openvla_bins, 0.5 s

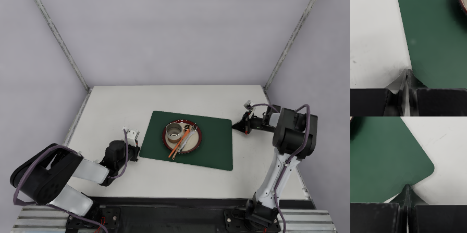R 312 51 942, -79 -14 60, 59 -45 67, 0. L -182 153 876, 33 -39 86, 93 25 -25, 0. Camera 796, -2 -62 -78

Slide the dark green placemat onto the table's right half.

127 129 127 126 127 130 0 128 128 128 127 128 128 0
